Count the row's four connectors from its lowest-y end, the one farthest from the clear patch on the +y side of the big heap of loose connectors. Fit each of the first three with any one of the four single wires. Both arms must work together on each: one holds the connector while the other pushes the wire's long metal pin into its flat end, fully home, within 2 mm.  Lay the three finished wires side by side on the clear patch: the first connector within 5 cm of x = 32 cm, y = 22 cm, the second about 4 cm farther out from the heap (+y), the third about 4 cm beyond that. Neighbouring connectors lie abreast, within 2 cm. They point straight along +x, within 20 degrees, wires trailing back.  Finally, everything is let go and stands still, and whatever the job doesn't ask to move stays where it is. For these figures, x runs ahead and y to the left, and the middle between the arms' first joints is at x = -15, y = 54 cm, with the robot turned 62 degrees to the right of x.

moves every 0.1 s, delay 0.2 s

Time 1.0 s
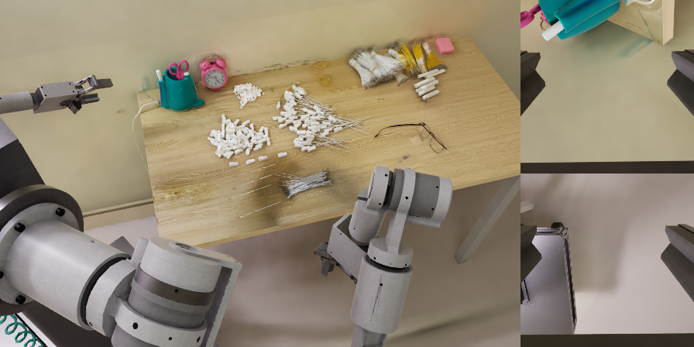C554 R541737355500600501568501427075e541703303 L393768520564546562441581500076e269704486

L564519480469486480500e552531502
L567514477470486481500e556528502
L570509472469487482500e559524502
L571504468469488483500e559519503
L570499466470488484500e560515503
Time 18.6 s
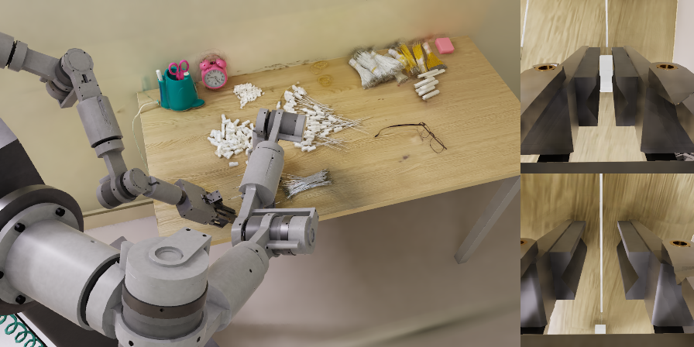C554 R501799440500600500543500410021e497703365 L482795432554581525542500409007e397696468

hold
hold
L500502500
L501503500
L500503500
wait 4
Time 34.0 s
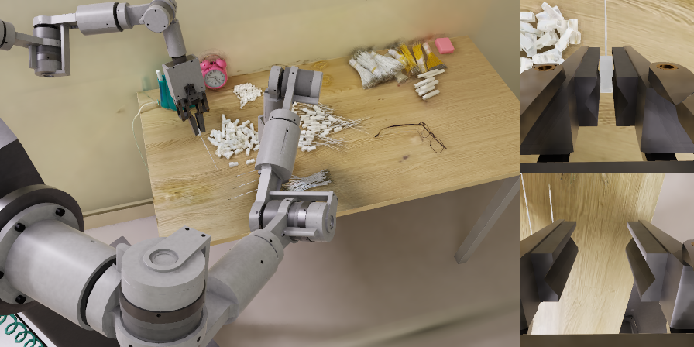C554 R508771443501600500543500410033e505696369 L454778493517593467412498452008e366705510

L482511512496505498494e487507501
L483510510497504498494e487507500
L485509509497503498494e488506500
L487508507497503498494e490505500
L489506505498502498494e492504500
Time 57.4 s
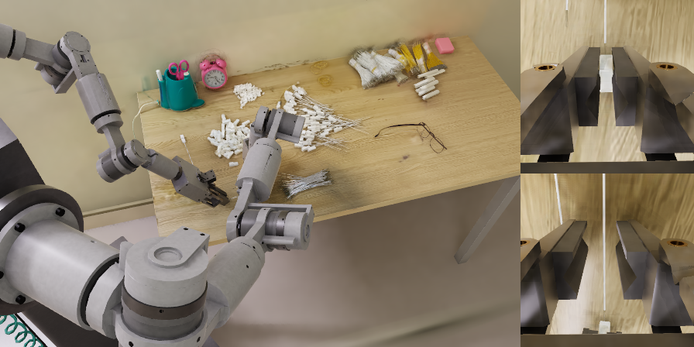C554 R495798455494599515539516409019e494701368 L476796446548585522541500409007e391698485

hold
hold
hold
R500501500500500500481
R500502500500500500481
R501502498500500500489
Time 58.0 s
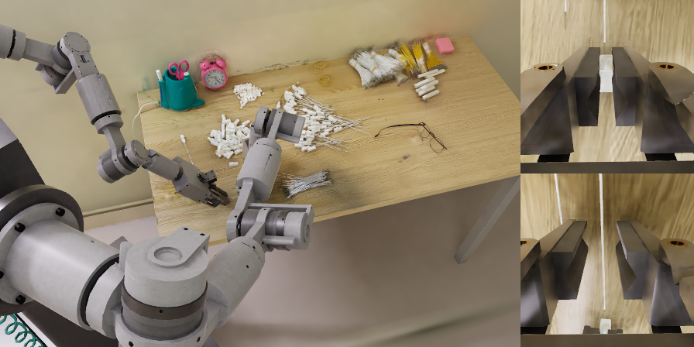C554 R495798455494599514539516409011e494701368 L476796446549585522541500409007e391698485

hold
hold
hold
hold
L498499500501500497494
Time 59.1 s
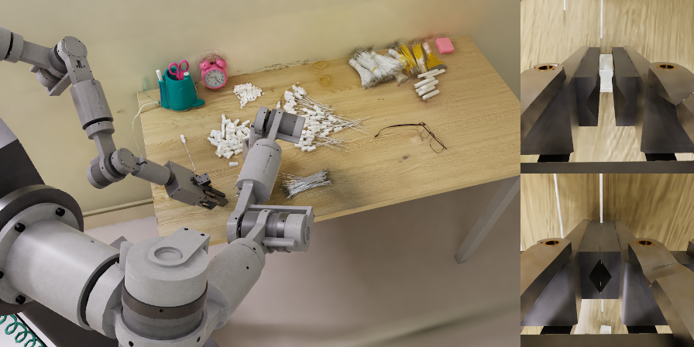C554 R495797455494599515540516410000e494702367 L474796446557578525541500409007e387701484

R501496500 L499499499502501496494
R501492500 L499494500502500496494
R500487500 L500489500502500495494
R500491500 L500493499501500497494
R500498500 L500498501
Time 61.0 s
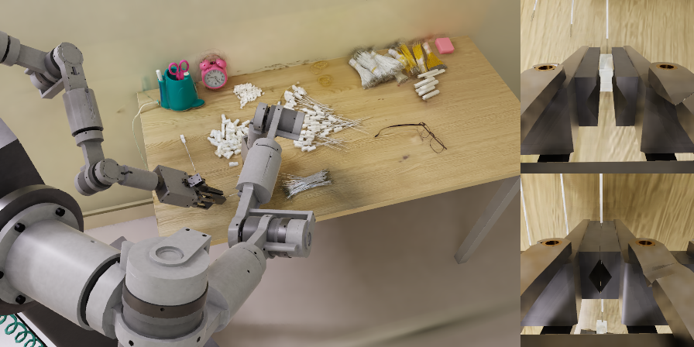C554 R494793454493599515540517410000e495704365 L473793445564571528540500408007e385704483

R498500499
hold
hold
hold
hold
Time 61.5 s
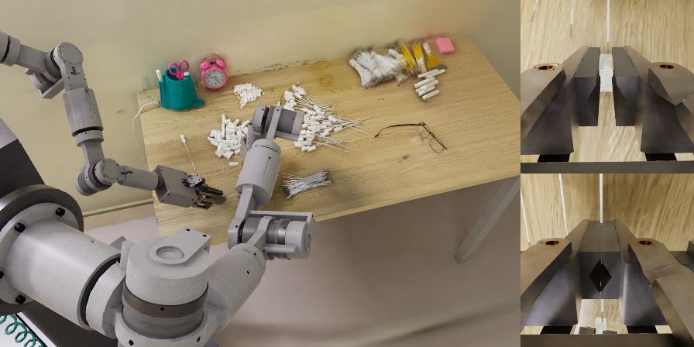C554 R493793453493599515539517410000e494704365 L473793445564571528540500408007e385704483

R498500500
R495500500
R494500499
R493501498
R494501497
R495501498
R496501498
R496500498
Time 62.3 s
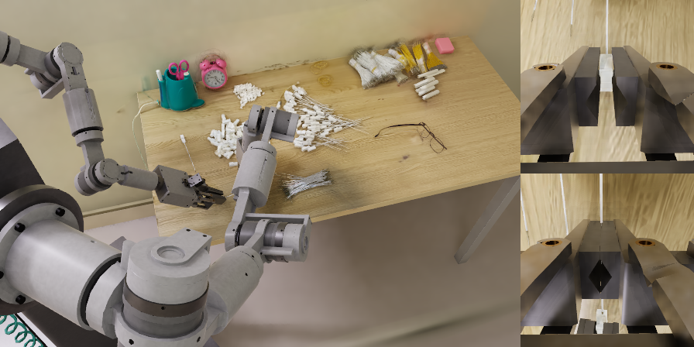C554 R490794452493599515539517410000e493705364 L473793445564571528540500408007e385704483

R496500498
R496501499
R497501499
R497500499
R498500499
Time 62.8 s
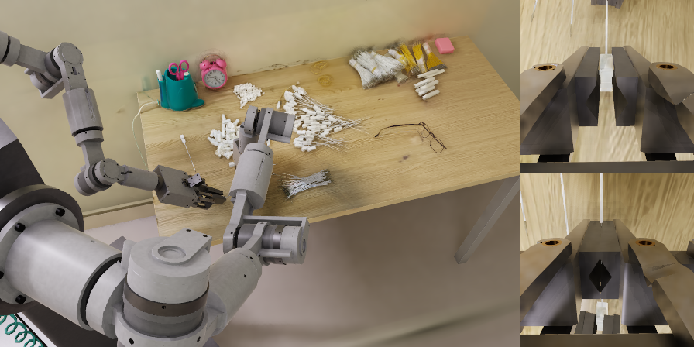C554 R489794452493599515539517410000e492706363 L473793445564571528540500408007e385704483

R498500499
R497500499
R497501499
R497501499
R497500499
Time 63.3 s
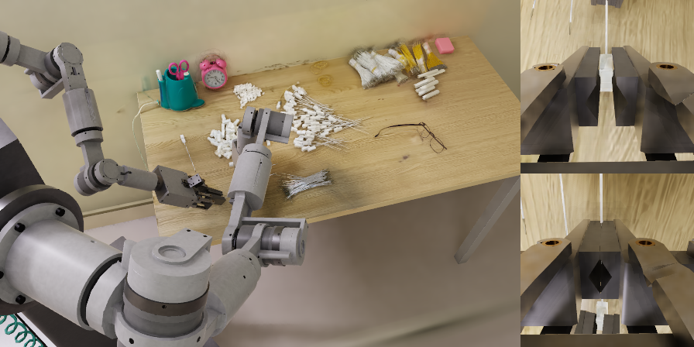C554 R488794451494599515539516410000e492707363 L473793445564571528540500408007e385704483

R497500499
R497500499e504499500
R497500499e505499500
R497500499
R498500499
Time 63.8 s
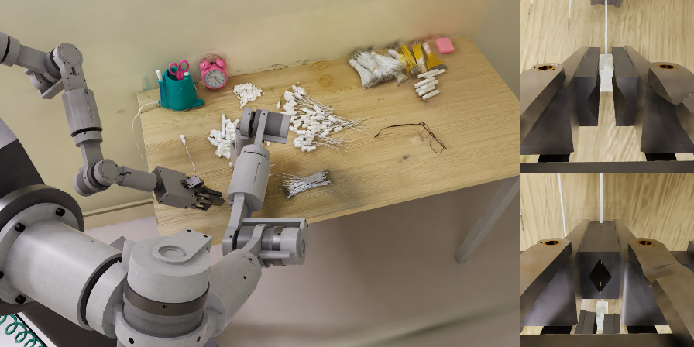C554 R488794451495599515539516410000e492707362 L472793444564572527540500408007e384705483

hold
hold
R498500500
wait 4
R499492499500500500534
R499484498500500500534
R506479502500500500527
R513477506500500500508
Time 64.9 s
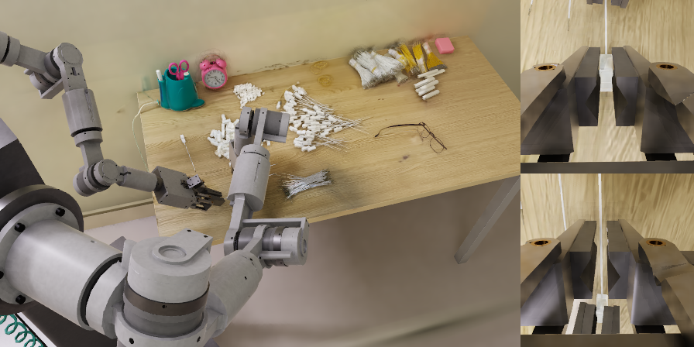C554 R486791450494599515540516410026e494707362 L473793445564571528540500408007e384704483

R516477508
R516476509
R519475510
R522476510
R522476510
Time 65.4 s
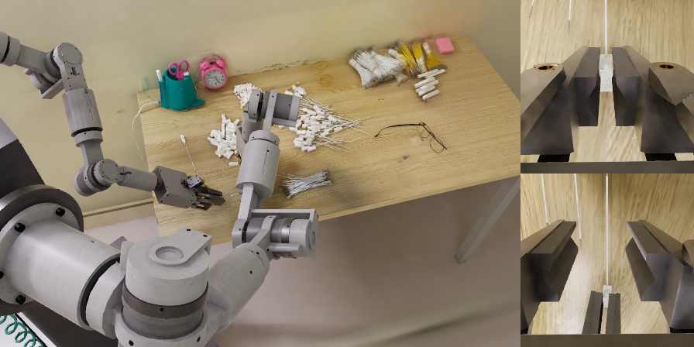C554 R494780453494599514539516409033e498702366 L473793445564571528540500408007e385704483

R522475510
R513485506
R504495502
hold
hold
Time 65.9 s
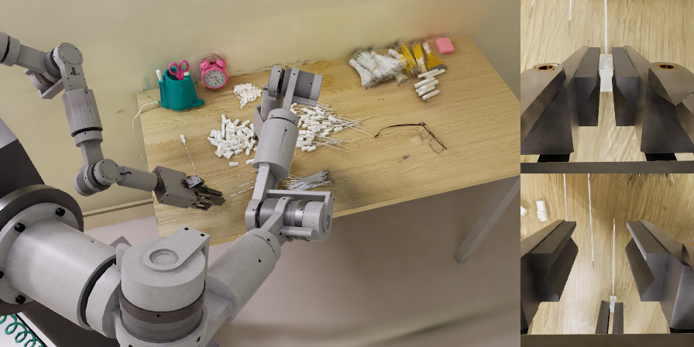C554 R503770457494599515539516409033e503696370 L473793445564571528540500408007e384704484

hold
Le500500500
L499499501501501501494e499501500
L499497503502501502494e498501501
L498496504501500504494e498501502
L497496505501501505494e497502503
L496495506501501506494e496502504
L495494507501502507494e495503503
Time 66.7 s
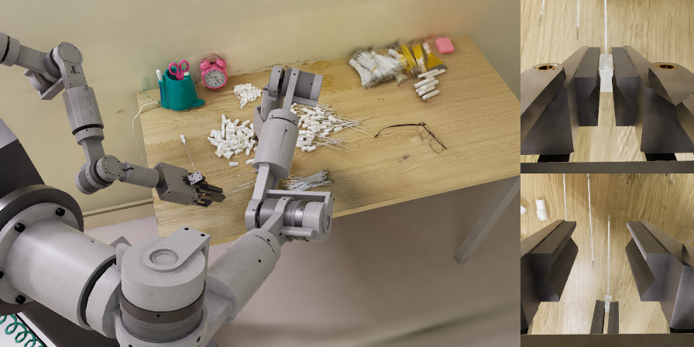C554 R503770457494599515539516409033e503696370 L473791447561574529538504408007e384705484

L495494507501503508494e494503504
L493494509501503509494e494503504
L492493508500504510494e494503504
L491492508500505511494e493504504
L490491508499506511494e492504505
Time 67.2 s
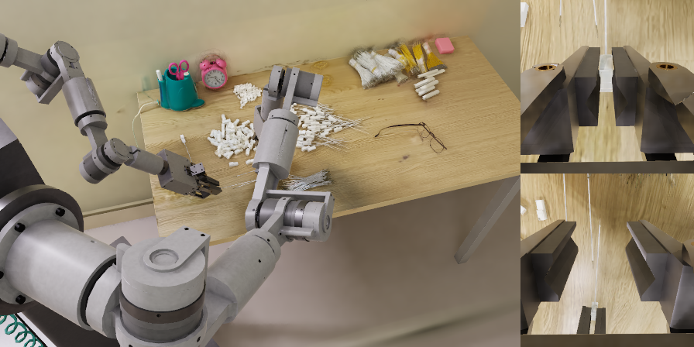C554 R503770457494599515539516409033e503696370 L470787451551582527530512405007e380706487

L489491508498507510494e491505506
L489491507497508510494e490505506
L488490507496509510494e490505505
L488489506495510509494e489505506
L489489506495511508494e489506505
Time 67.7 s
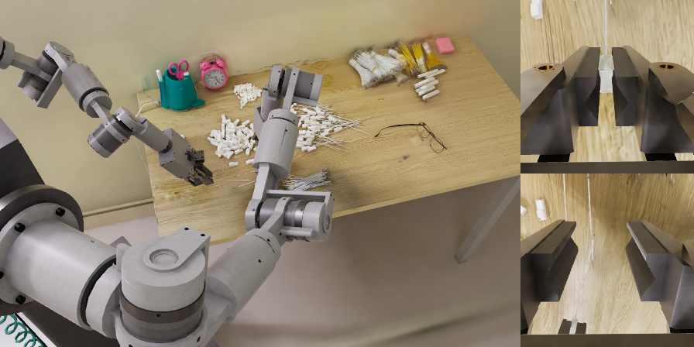C554 R503770457494599515539516409033e503696370 L464782455537591517512514402007e376709490

L489488505494511506494e489506505
L488488505494511505494e489506505
L489488506494512505494e489505504
L490487505494512503494e490505503
L490487504494511502494e489505504
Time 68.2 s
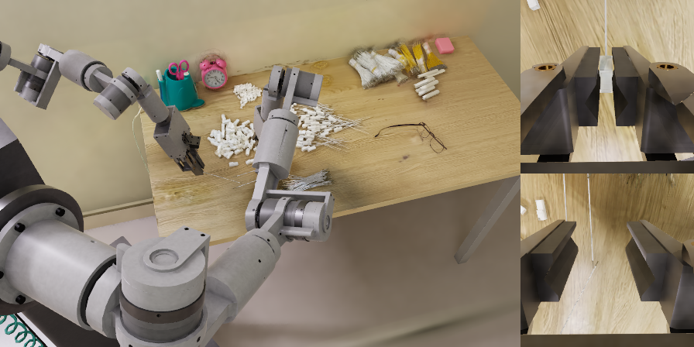C554 R503770457494599515539516409033e503696370 L458776458528596500487504401007e370712492

L491488504494511501494e490505503
L492488504494511500494e491505503
L492489505495509500494e491504502
L494490504495508499494e493504501
L495491503496507498494e493503501
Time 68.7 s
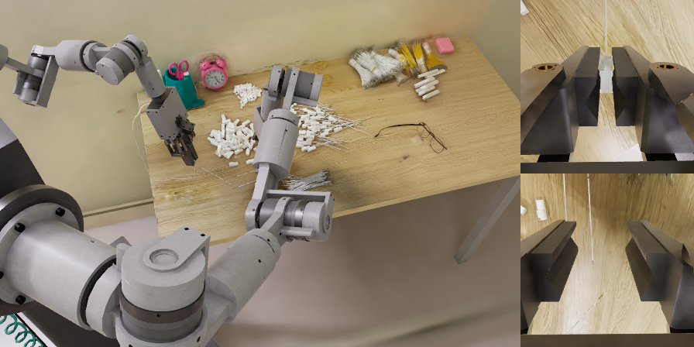C554 R503770457494599515539516409033e503696370 L454769460525596485467494406007e366714494

L495493503497505499494e495502501
L497495502498504499494e497501501
L499497501e498501500
Le500500500
hold
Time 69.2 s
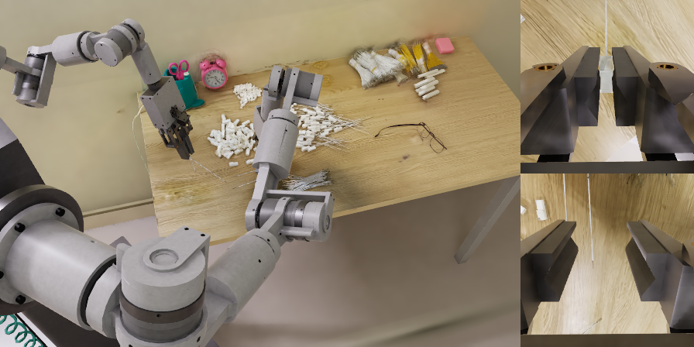C554 R503770457494599515539516409033e503696370 L452766462526594478458491410007e363715494

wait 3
L499501501500501500494e500500501
L498503504500503500494e499500502
L497506509500505501494e497500503
L495509513500506501494e496500505
L493512517500508500494e493500506
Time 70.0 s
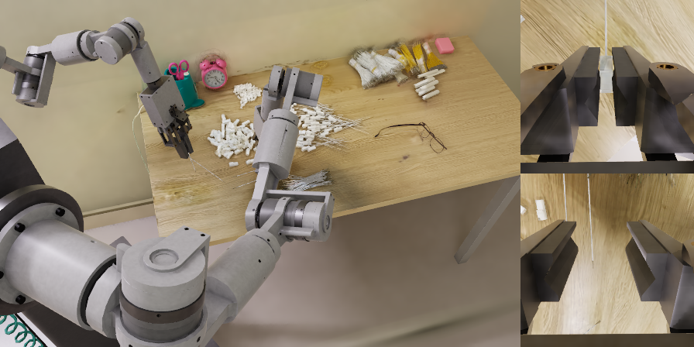C554 R502770457494599515539516409033e503696370 L451767463524594477454490412007e362715495

L492514520500510500494e492501507
L491515522500511500494e492500508
L489516523499512500494e491500508
L487516525499512499494e490500509
L487516525498512498494e489500509
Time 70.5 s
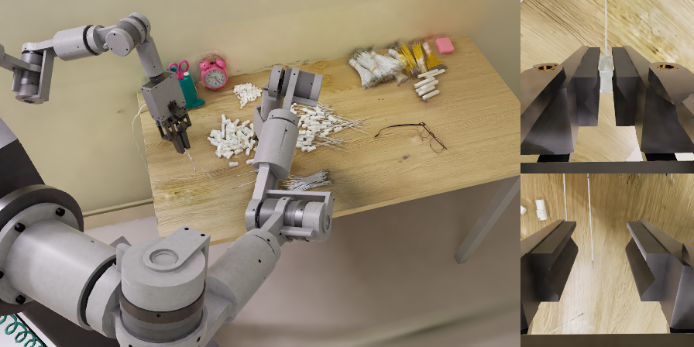C554 R502770457494599515539516409033e503696370 L446774474519594473436491424008e358715499

L487516525498513498494e490500509
L486515525498513498494e491499509
L486514524498512497494e489499509
L486512522497511496494e488500508
L487511521497510495494e489500507
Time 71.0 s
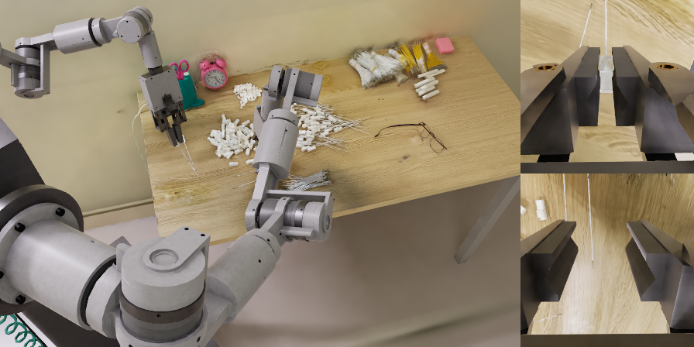C554 R502770457494599515539516409033e503696370 L439782487516592465418492443008e353715503

L488510519498509495494e490500507
L489509517498508496494e492499507
L491507514498507496494e494499506
L493505511499506496494e494499504
L494504508499504498494e496500503
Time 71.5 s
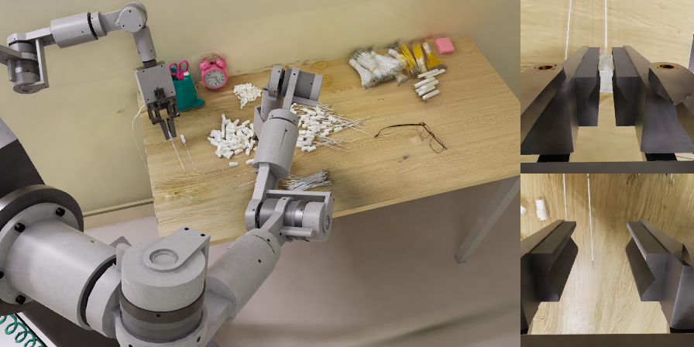C554 R502770457494599515539516409033e503696370 L433787496517589458409498458008e348715507

L496503505e498500502
L499501502e498500501
hold
hold
hold
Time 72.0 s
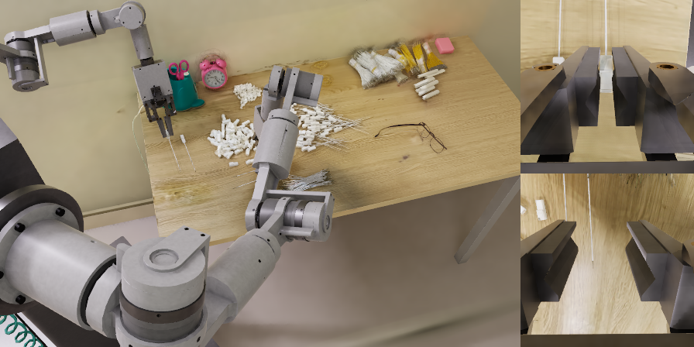C554 R502770457494599515539516409033e503696370 L431788498517588457408499462007e347715508

hold
L500501500500500499508
L500502500
L500503500
L500503500
L500503500
L500503500
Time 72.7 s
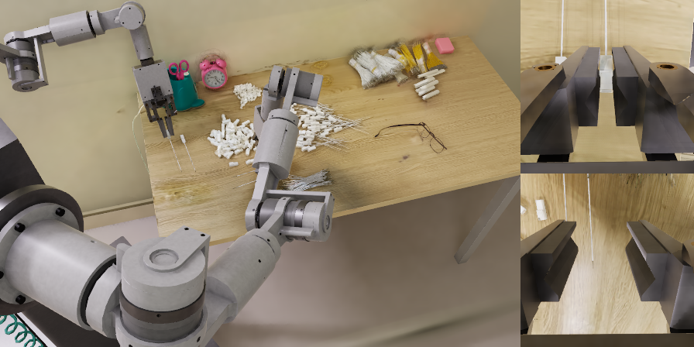C554 R502770457494599515539516409033e503696370 L432789499518588457408500462008e347715508

L500503500
L500503500
L500503500
L500503499
L500503499
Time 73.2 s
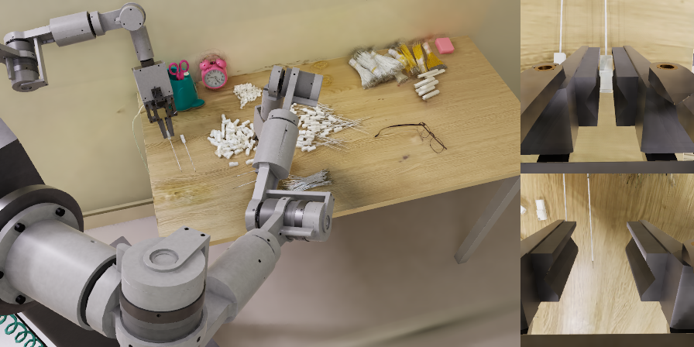C554 R502770457494599515539516409033e503696370 L431790499518588457408500461008e347715508

L500504500
L500504500
L500503500
L500503500
L500503500
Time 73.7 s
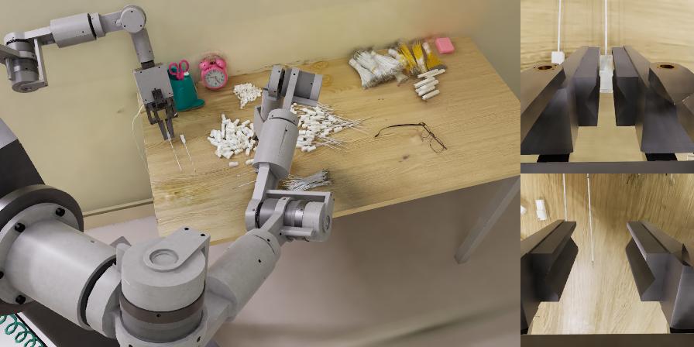C554 R502770457494599515539516409033e503696370 L432792499518588457408500461008e347715507

L500503500
L500503500
L500503500
L500503500
L500504500
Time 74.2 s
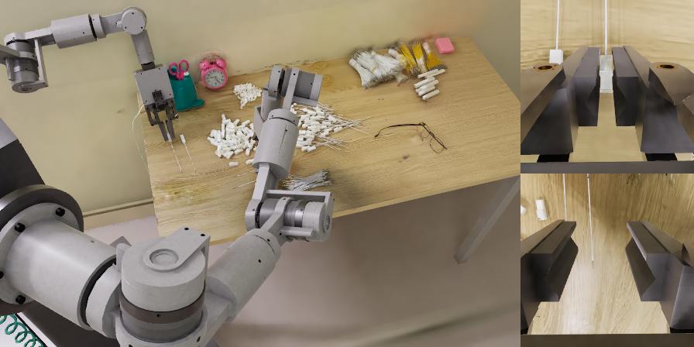C554 R502770457494599515539516409033e503696370 L432793499518588457408500461008e347715507

L500504500
L500503500
L500503500
L500503500
L500503499
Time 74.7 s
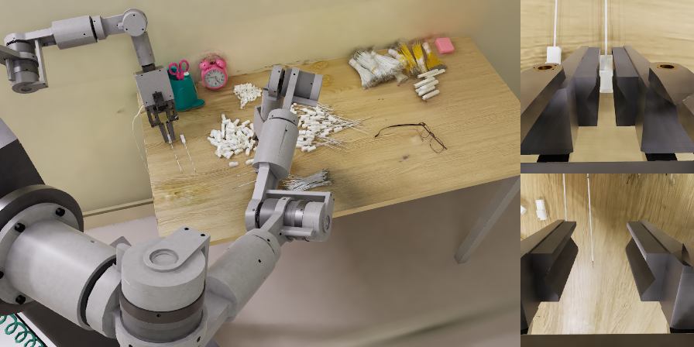C554 R502770457494599515539516409033e503696370 L432795499518588457408500461008e347715507

L500504499
L500504500
L500503500
L500503500
L500503500
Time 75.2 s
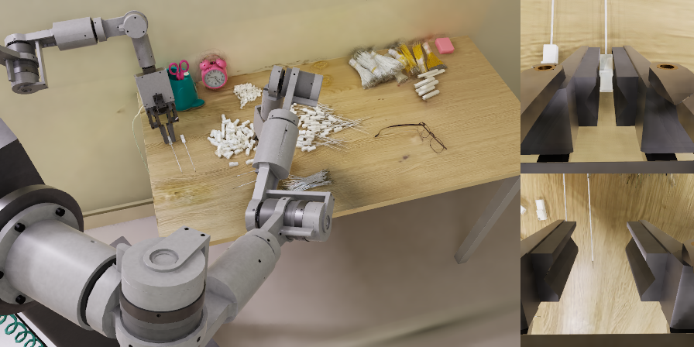C554 R502770457494599515539516409033e503696370 L432796499518588457408500461008e347716506

L500500500
L500500500
hold
hold
L500499500500500500523
L500498500500500500523
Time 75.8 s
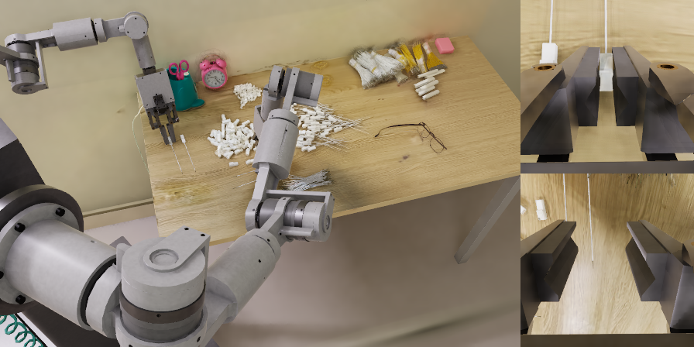C554 R502770457494599515539516409033e503696370 L432797499518588457408500461008e347716506

L500489500500500500517
L500480500
L504473491
L508469482
L510468478
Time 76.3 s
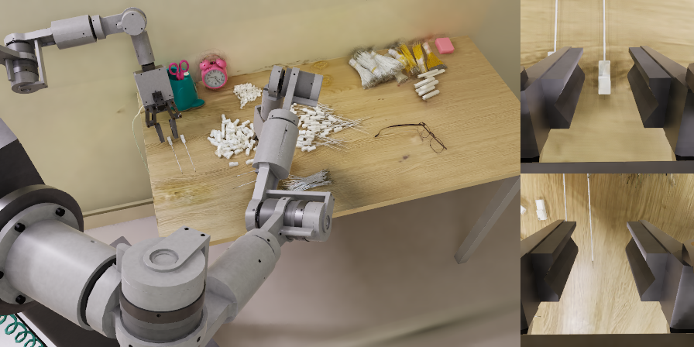C554 R502770457494599515539516409033e503696370 L432790498518588457408500461030e347715506

L510469477
L506482488
L501495497
hold
hold
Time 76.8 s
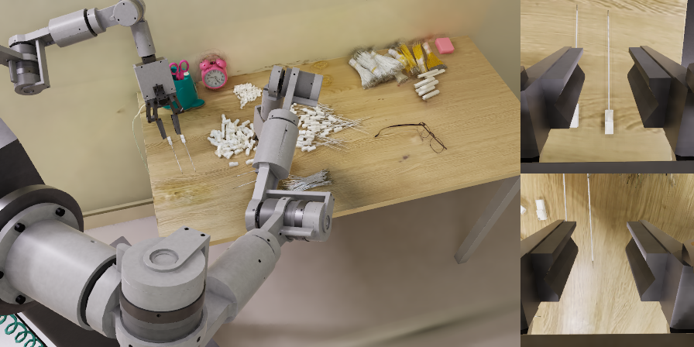C554 R502770457494599515539516409033e503696370 L436778489519588457408500461030e350715505

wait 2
L501500500e501500500
L502501500500499501500e502499500
L503502500501497502500e502499500
L504502499502496502500e503499500
L506503499502496502500e504498501
L507504499502495503500e506497501
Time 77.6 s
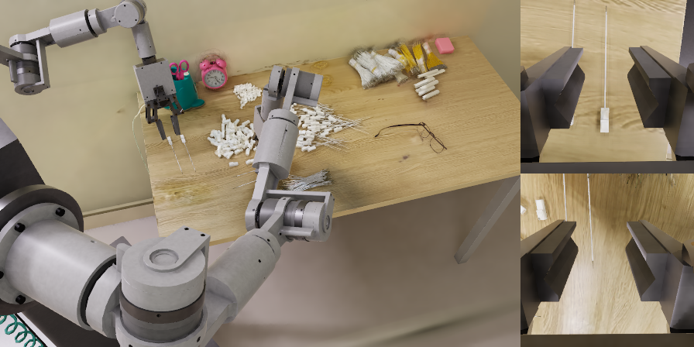C554 R502770457494599515539516409033e503696370 L436779489517589458409498458030e351715505

L509504499503493504500e508497501
L510504498503492504500e509496500
L511505498504491504500e509496501
L512505499504490504500e510495501
L513505499505490504500e511495500
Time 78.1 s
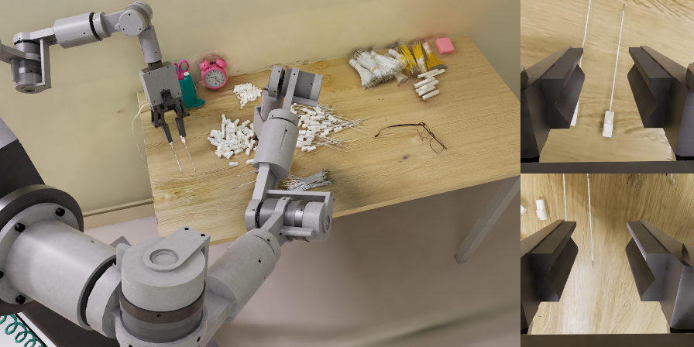C554 R502770457494599515539516409033e503696370 L441782489516593466417494445030e354713506

L515505498505489504500e512494500
L516506498505488503500e512494500
L516505499506487502500e512494500
L516505499506487502500e512494500
L517505499506487501500e514493499
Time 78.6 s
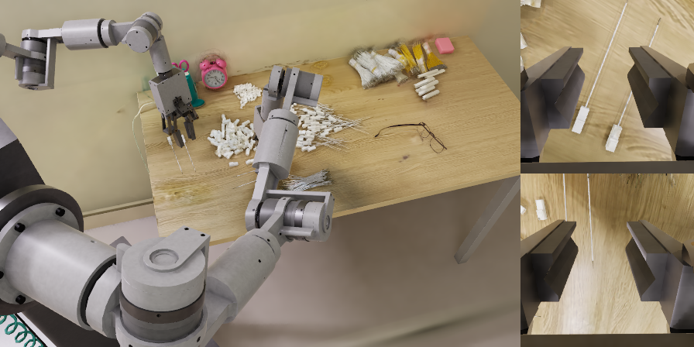C554 R502770457494599515539516409033e503696370 L448785488516596478433494426030e360710506

L519505499506486500500e514492499
L519504499506486500500e515492499
L519503499506486499500e515492498
L520503499506486498500e514492498
L520503498506486497500e514492498
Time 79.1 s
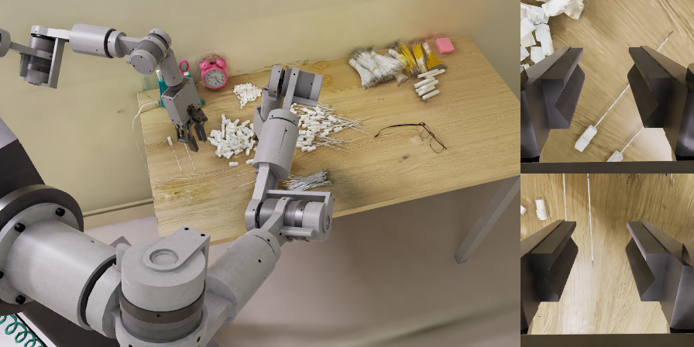C554 R502770457494599515539516409033e503696370 L457788488519598494456503410030e367707506

L521502498505486495500e514491498
L520502498505486495500e513492498
L520501498505486494500e514491497
L521500497504487493500e513491497
L520501497503488493500e513491497
